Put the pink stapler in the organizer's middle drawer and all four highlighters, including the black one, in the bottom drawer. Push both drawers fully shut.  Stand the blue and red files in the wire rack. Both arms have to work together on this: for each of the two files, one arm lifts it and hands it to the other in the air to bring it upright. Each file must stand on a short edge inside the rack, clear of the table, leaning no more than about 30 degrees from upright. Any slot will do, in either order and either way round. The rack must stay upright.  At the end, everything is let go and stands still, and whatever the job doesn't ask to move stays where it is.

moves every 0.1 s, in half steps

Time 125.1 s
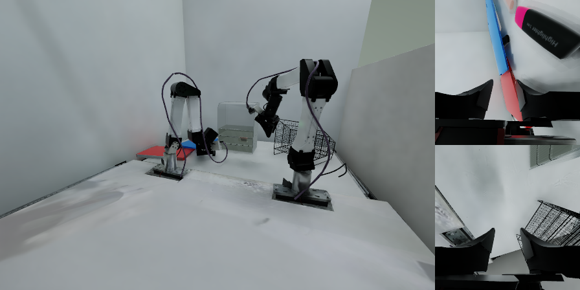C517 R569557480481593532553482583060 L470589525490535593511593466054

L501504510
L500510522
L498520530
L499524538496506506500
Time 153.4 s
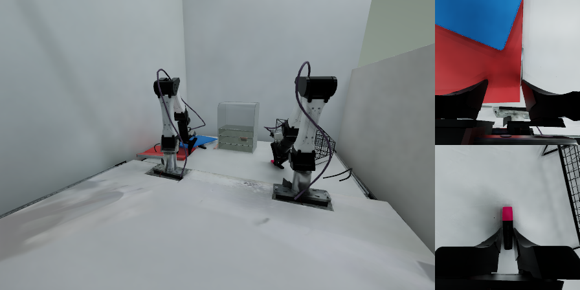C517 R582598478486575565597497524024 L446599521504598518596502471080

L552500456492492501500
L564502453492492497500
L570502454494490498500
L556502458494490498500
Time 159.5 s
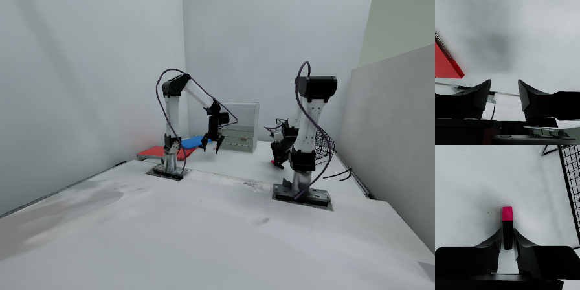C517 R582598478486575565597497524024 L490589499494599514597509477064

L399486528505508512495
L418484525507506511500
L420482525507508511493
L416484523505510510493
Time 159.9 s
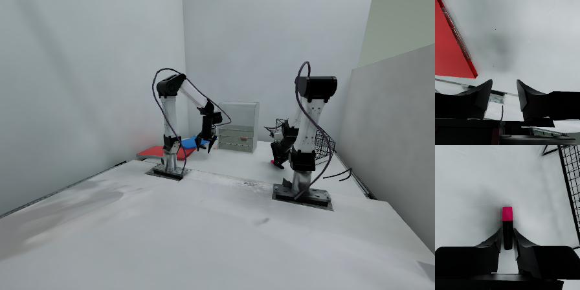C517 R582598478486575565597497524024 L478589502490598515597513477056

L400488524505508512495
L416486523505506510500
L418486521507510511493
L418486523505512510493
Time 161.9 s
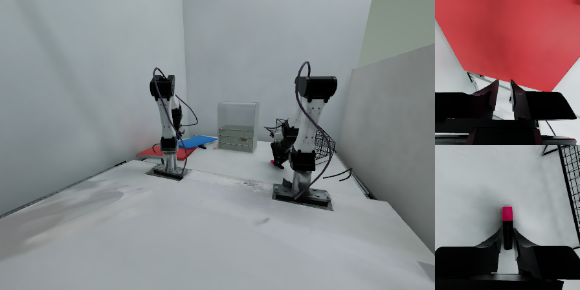C517 R582598478486575565597497524024 L422588515471594519593532481026

L404494526503510514495
L422494524503508512500
L423490530505510512493
L419486537507512513493
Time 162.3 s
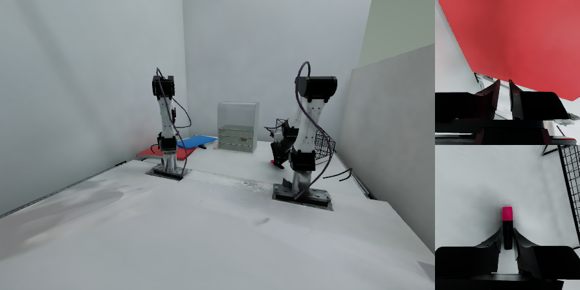C517 R582598478486575565597497524024 L410590516467593517591536480017

L402484542509510515495
L416480541509508513500
L418476547511510513495
L414474551513510513495
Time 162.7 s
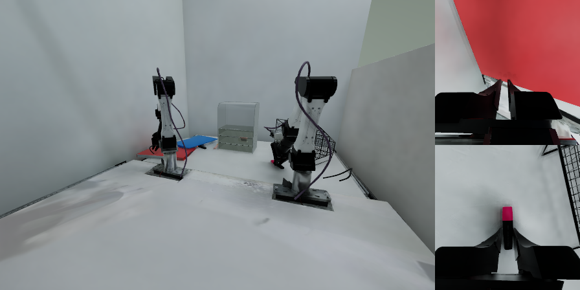C517 R582598478486575565597497524024 L399591518464592517590539479011

L402476550513508515500
L416476543511508513500
L426476542511510513492
L434474541509510513492
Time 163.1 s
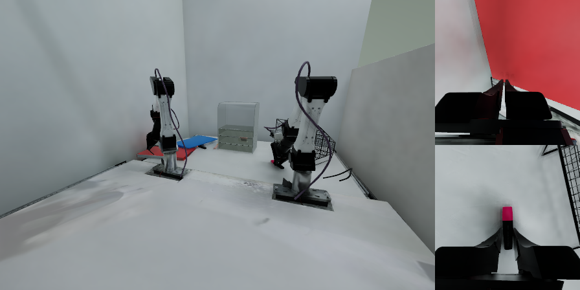C517 R582598478486575565597497524024 L389591521460590518588543480002

L435474539511508511500
L439474535509506511500
L447474532509506511500
L453474530509506509500
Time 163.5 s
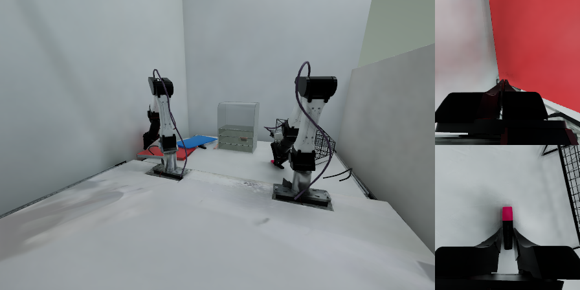C517 R582598478486575565597497524024 L383591523458589518587545479000

L458476529509506509500
L458476525509504509500
L460476525509504509500
L460474527509504509500
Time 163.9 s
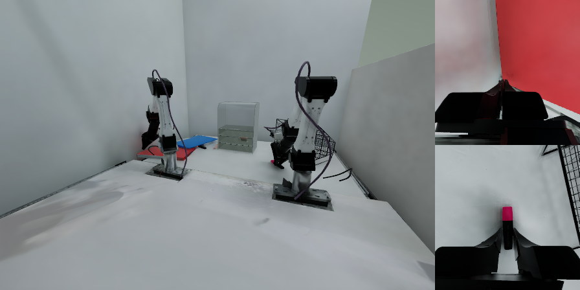C517 R582598478486575565597497524024 L380591523457588519586546479000

L464474525509504507500
L468474523509504507500
L472474522509504507500
L476474520507504507500
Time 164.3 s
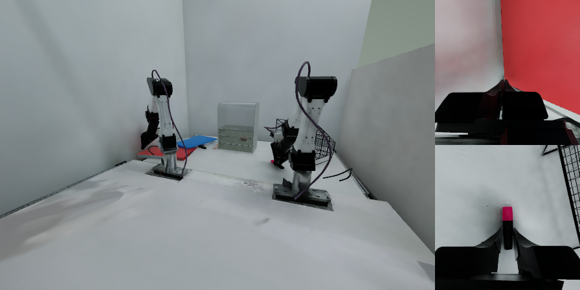C517 R582598478486575565597497524024 L379591524457588519586547479000

L476474520507504507500
L478476520507504507500
L481478516508502505500
L487486511506502502500
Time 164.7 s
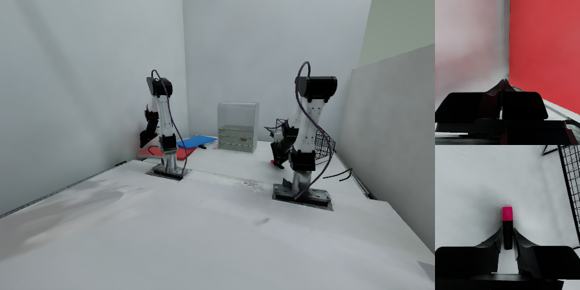C517 R582598478486575565597497524024 L376589526455587522585549479000

L494492505
L498494504
L500496502
L500496502
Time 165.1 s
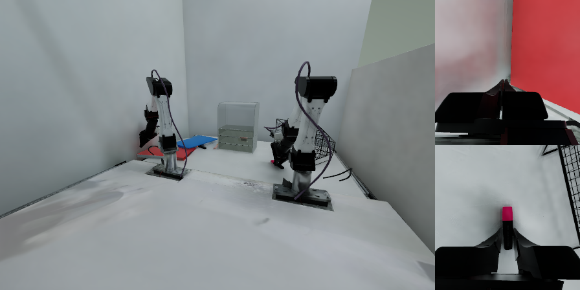C517 R582598478486575565597497524024 L376588527455586523584549479000

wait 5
L496504496
L493512493500498502500
L485526489
L479540482500498504500
L482554476
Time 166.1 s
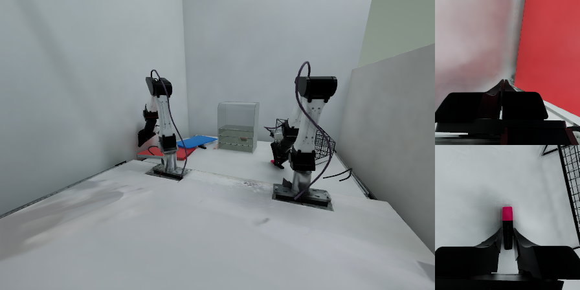C517 R582598478486575565597497524024 L373587527453584525583552482000

L490568473494500500500
L501568482492502497500
L509560493494504498500
L521546508494504496500
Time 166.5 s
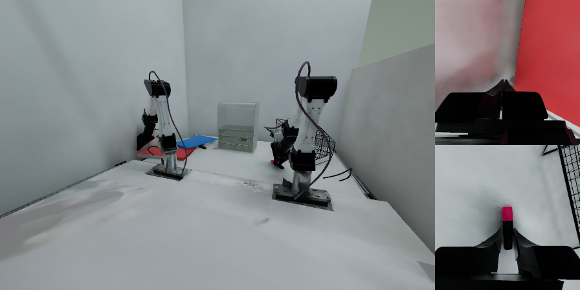C517 R582598478486575565597497524024 L370594526451584525583553482000

L535538519493504493500
L544534528493504491500
L547528538493504491500
L545522540493502489500
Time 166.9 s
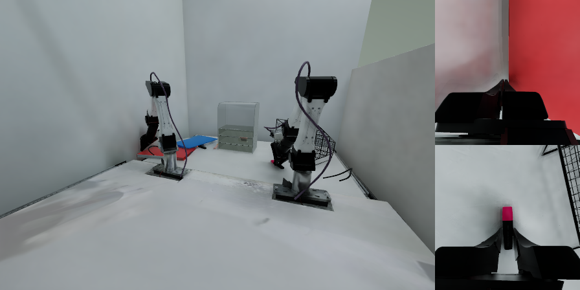C517 R582598478486575565597497524024 L374596531454585526583552478000

L545520536493498489500
L548522530491498487500
L550526526489498487500
L550528526487498487500
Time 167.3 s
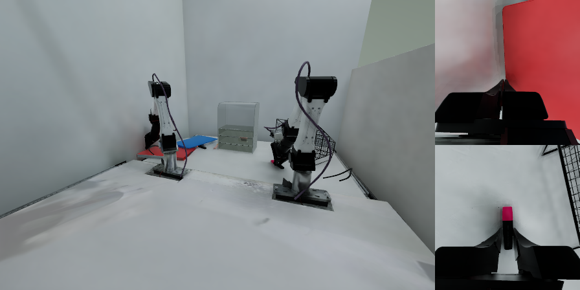C517 R582598478486575565597497524024 L380595541458586528584549476000

L550528528485498485500
L550528530485500485500
L550526528485500483500
L559528519486500481500
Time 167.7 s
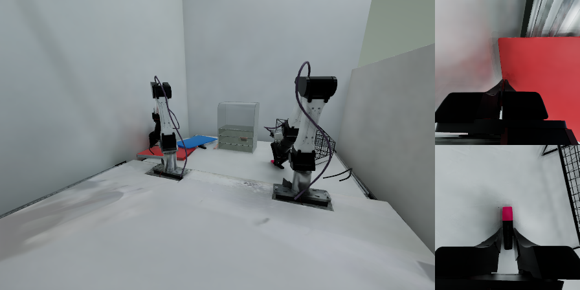C517 R582598478486575565597497524024 L384596548461588528585546474000

L567528512484502479500
L577530490482504476500
L585528473480504472500
L588528457480504472500
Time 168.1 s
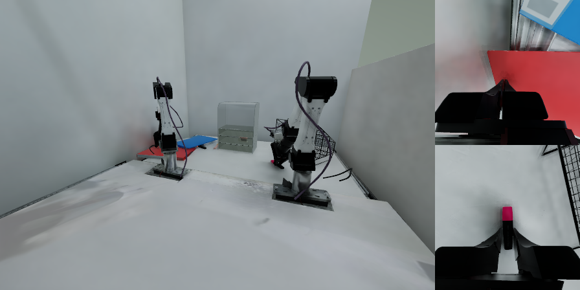C517 R582598478486575565597497524024 L393597552470592526588537469000

L588524449480504470500
L591518445482502472500
L595514438482502472500
L596514432482500472500
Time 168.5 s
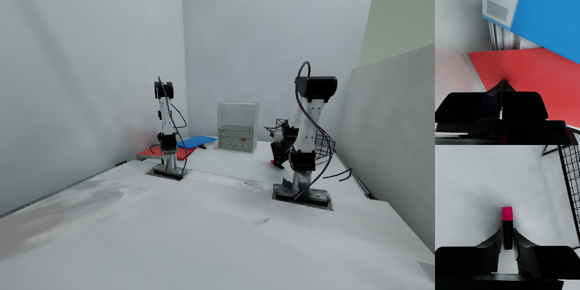C517 R582598478486575565597497524024 L403598549480595523590527465000

L590514433482498472500
L578514436484496477500
L557514444485496483500
L553514446485496485500
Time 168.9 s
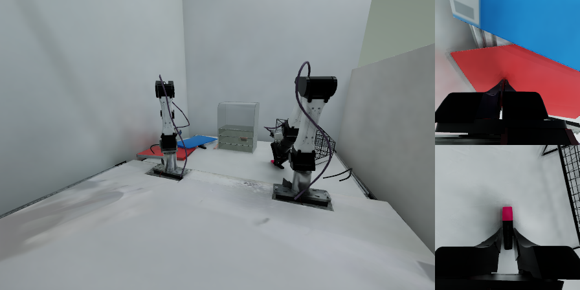C517 R582598478486575565597497524024 L410598546487597521591520464000

L548514450485496485500
L548514450485498485500
L548514450485498485500
L546514450485498487500
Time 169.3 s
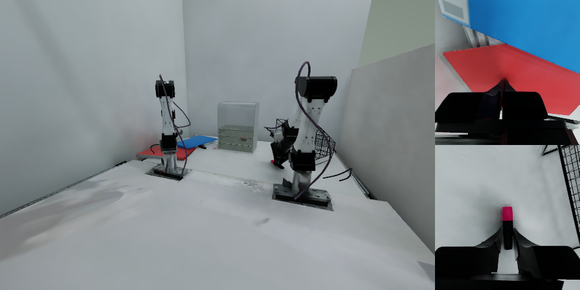C517 R582598478486575565597497524024 L414598544491598520592516464000

L544514449485498487500
L544514447483498487500
L540514449485498489500
L536514453485498489500
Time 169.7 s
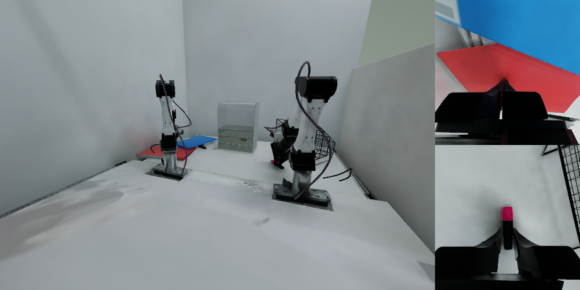C517 R582598478486575565597497524024 L416598543493598519592514464000

L530514454485498491500
L528512456485498491500
L526512458487498493500
L526514458487498493500
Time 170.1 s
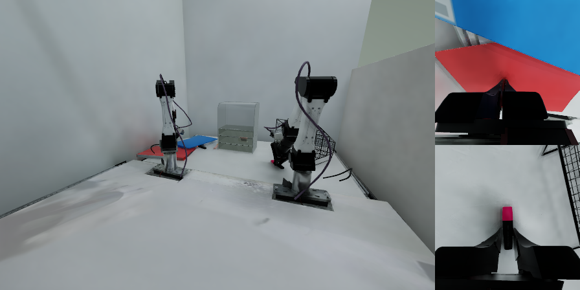C517 R582598478486575565597497524024 L417598542494598518593512464000

L521512462487498493500
L514510471490498495500
L510510479490498495500
L507508483492500497500
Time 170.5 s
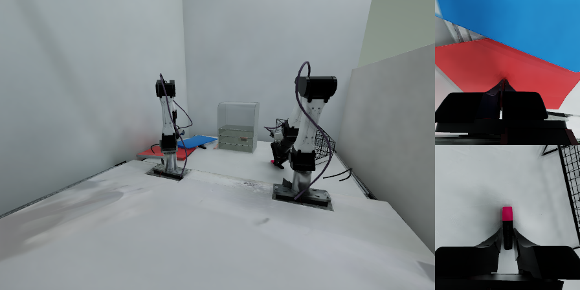C517 R582598478486575565597497524024 L419598540495599517593510465000

L505508486494500498500
L503508488
L503508490
L503508492
L503506492
R500500500500500500522 L499488492
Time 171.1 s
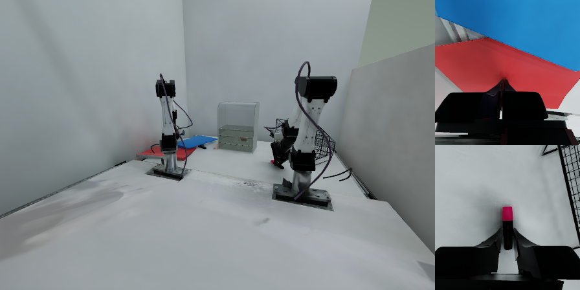C517 R582598478486575565597497524024 L419599539496599516593509465000

R500500500500500500522 L497470490
R502488496500500500520 L475450486496500504500
R502472496 L451430490499502510500
R504462500506498499500 L437424507507502517500
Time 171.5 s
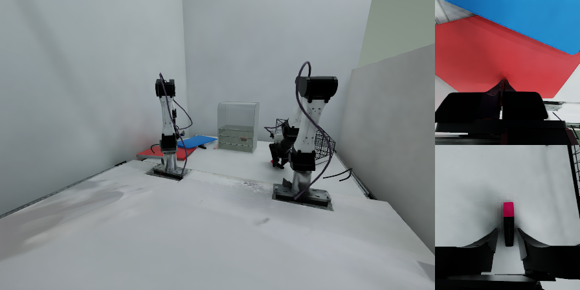C517 R582598475486577562597498524044 L420596532499600506594503465000

R504442498508498499500 L408430520514504525500
R504428494508496499500 L390446525517506534500
R505418488506494499500 L374460520515508539500
R503434492506494500500 L394468523513508535500
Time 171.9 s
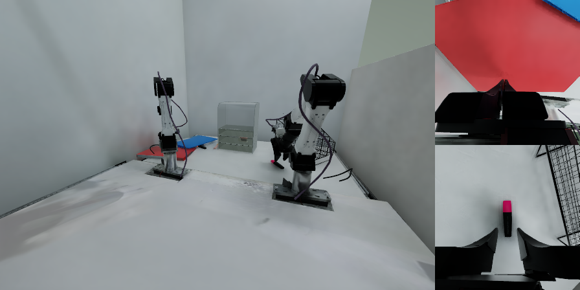C517 R583590474488576564597496523044 L412592530494600506594508466000

R493450487502484500500 L390468525515510537500
R485464483496476502500 L386470525515512539500
R479458482496468500500 L370470521514510543500
R482456495502472500500 L386470521515508539500
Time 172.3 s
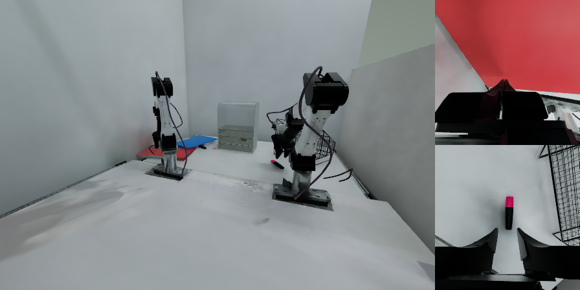C517 R583584470483578560595496531044 L399591528483598506592518464000

R480462498504470500500 L384468521515510541500
R478474496502468500500 L382468520512510543500
R476478496502464500500 L366468515512510545500
R480478504504470500500 L382466518513508541500
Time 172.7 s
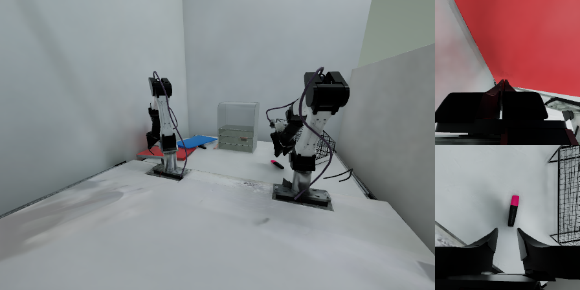C517 R581582468477580556590496543044 L388591526473596508589528463000

R476476504504464500505 L392484521511508537500
R470476502502456500505 L402500524509508531500
R464472499500448500505 L414518525508506525500
R460472497500442500500 L422534524504504520500
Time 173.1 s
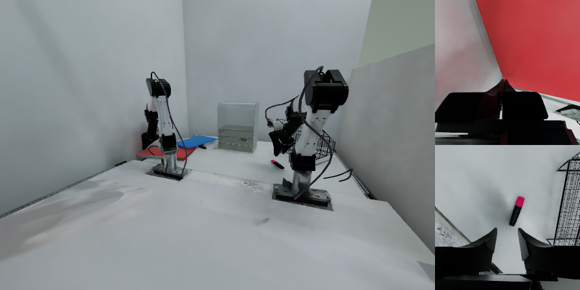C517 R579580467471581550584496555049 L380592526468594510586534462000

R459474491500440502500 L440538523503504518500
R455476488498438502500 L450534526504504518500
R455476486498438502500 L452514524506504519500
R453474486498438502500 L454502522508502519500
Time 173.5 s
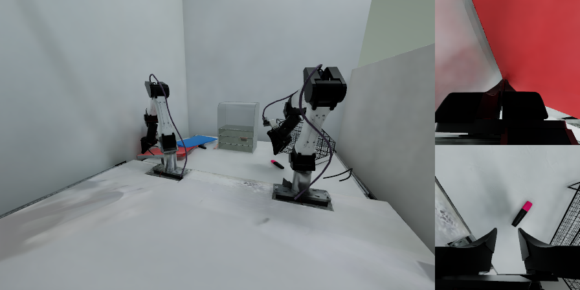C517 R575577465460584537565497576049 L378599526467594509585534461000

R453474484498438504505 L462496519507502515500
R453476482496438504505 L469496513503502510500
R455478482496438504506 L479496506501502506500
R455478480496440504500 L488496503500502504500
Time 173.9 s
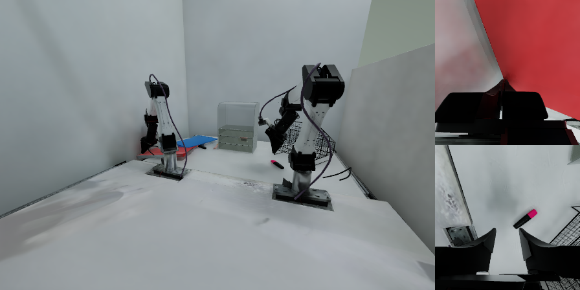C517 R571574463454586522542500591055 L377599527466594510585535461000

R463482483498454506500 L488498503
R473486488500470506500 L496498500498502500500
R479490492499484508500 L500498498
R482490499501490508500 L504498496498502498500
